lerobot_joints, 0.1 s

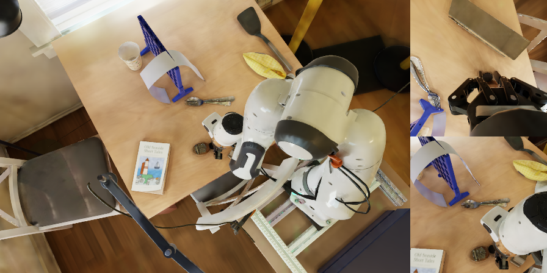R joints 22 23 3 -159 -8 189 -17, 339 185 12, 8 10 -99, -76 65 0, 41. Camera 161 366 1236, 19 -13 -97, -60 -80 -1
{"j1.pos": 21.6, "j2.pos": 23.2, "j3.pos": 2.7, "j4.pos": -159.0, "j5.pos": -7.9, "j6.pos": 189.3, "j7.pos": -17.0, "grip.pos": 46}

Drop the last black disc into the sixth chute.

{"j1.pos": 21.6, "j2.pos": 25.9, "j3.pos": 2.7, "j4.pos": -157.0, "j5.pos": -7.9, "j6.pos": 189.5, "j7.pos": -17.0, "grip.pos": 0}
